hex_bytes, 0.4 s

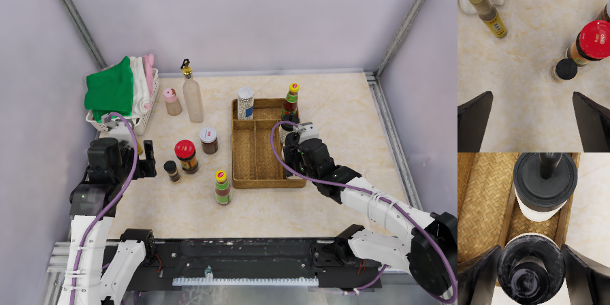R 193 847 451, -15 61 78, 98 -2 21, 64. L -290 722 394, 0 58 82, 100 1 0, 88. Camera 952, -3 87 50, 100 4 0

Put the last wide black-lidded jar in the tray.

7568128407DA7CE7F9BB6800800800800800800000
